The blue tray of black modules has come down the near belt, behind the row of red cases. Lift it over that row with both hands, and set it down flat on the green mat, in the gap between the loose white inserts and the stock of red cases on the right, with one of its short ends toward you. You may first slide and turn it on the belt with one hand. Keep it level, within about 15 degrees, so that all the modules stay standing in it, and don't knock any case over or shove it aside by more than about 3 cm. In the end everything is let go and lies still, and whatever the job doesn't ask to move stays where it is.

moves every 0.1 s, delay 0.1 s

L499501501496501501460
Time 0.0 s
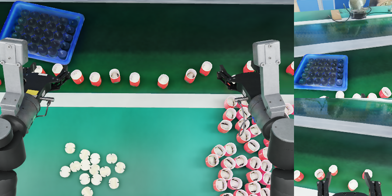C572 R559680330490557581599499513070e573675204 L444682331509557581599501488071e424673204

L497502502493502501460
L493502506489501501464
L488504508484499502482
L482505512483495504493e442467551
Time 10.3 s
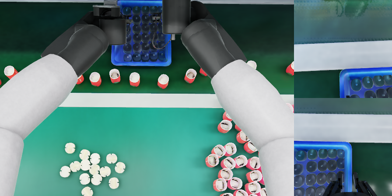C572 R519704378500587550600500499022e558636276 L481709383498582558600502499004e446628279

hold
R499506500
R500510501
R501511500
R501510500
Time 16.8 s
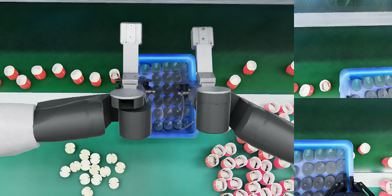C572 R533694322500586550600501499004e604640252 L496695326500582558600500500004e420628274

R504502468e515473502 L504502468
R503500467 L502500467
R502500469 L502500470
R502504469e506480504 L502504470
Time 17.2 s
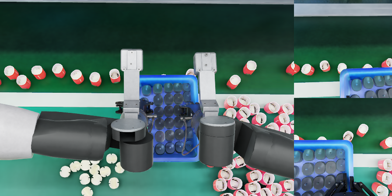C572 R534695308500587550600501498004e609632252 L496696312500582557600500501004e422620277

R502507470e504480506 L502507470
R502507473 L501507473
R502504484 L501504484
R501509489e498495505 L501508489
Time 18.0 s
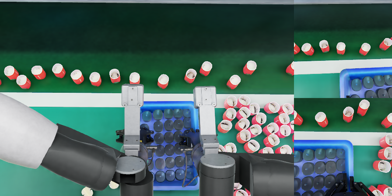C572 R534702294500587550600500499004e611625254 L496702297500582557600500500004e433611282

R500508495e496497506 L500508496e510495503
R501508496e496495507 L500508495e511494503
R501506498 L500506498
R501506497 L500506497
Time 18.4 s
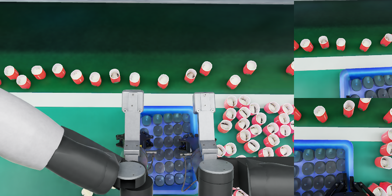C572 R534704292500587550600500499004e610624255 L496705295500582557600500500004e435610282

R501505498 L500505497
R500503499 L500503499
Re497497505
Re497497504
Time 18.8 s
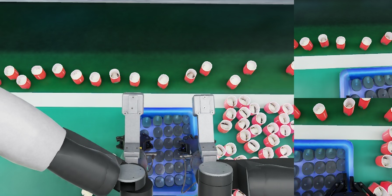C572 R534706291500587550600500499004e610625255 L496706295500582557600500500004e436611282

hold
hold
hold
hold
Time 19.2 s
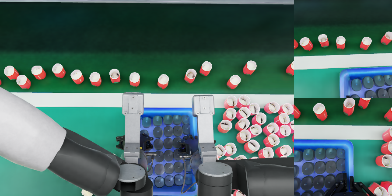C572 R534706291500587550600500499004e609624256 L496706295500582557600500500004e436611282

R501503500 L500504500
R501506500 L500506500
R500506500 L500506499
R500504499e495495507 L499504499
R500503499e495493508 L499503499
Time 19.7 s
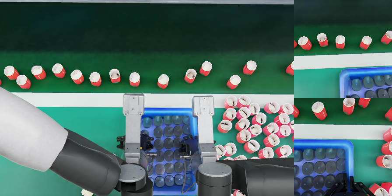C572 R534708291500587550600500499004e609624256 L496708295500582557600500499004e437612282

R500502501 L500503500
R500503501 L500503500
R500503500 L499503499
R500503500e495494507 L499503499
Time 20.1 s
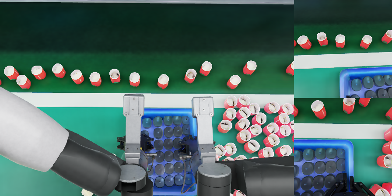C572 R534709291500587550600500499004e608623258 L497709295500582558600500499004e437612282

R500503500e494493508 L499504499
R500500500 L500500500
hold
L500499500
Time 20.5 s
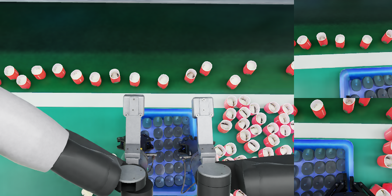C572 R534709291500587550600500499004e607621259 L497709295500582558600500499004e437613282

L499498500
L499499500
R500499500500500500517 L500498500500500500517
R501499500500500500517 L500497499500500500517
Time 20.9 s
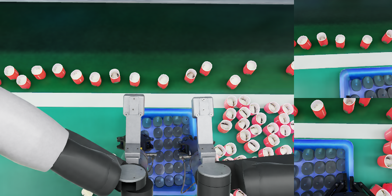C572 R534709291500586550600500499005e607620259 L496709295500582557600500499005e436612282

R501492500499500501513 L500489501499500498513
R503486501498500501500e505484499 L499482503497500497500
R505478508494500504500e515474490 L497476510493500495500
R508472514491499506500 L495473513489500492500
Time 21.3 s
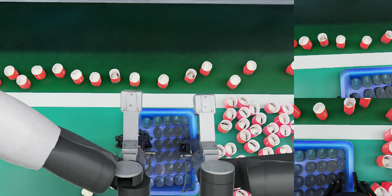C572 R534705291497588547600503500019e609617258 L496705295502585553600499498019e431609281

R512467522492500507500 L492469518489499491500
R513468523492501507500 L490468520489500491500e448498475
R515468523495502505500 L488466522492500492500e451517471
R516468522498501504500 L484466521494498494500
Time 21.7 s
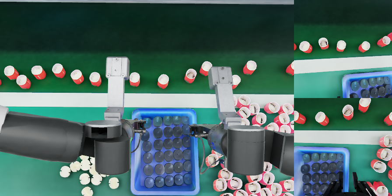C572 R537694296488593534599513500019e617607249 L493694300512592537599488497019e413606275

R510481513 L490480512496498496500
R505493507 L498493506499498497500
hold
L499498501
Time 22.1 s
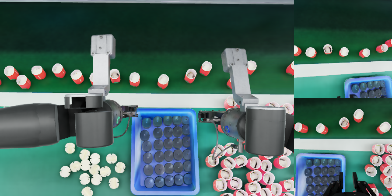C572 R540687301485593533599516500019e620605245 L490687304516593532599484499019e404613268

L499498502
L499498502
hold
hold
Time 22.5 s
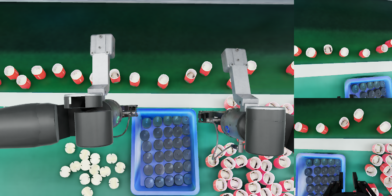C572 R540688301485593533599516500019e620605245 L490687304516593532599484499019e404613268

hold
hold
hold
hold
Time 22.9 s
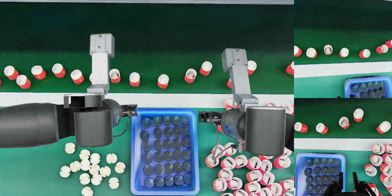C572 R540688301485593533599516500019e620605245 L490687304516593533599484499019e404613268

hold
hold
hold
hold
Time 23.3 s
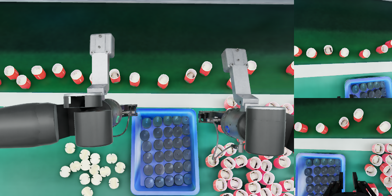C572 R540688301485593533599516500019e620605245 L490687304516593533599484499019e404613268

done
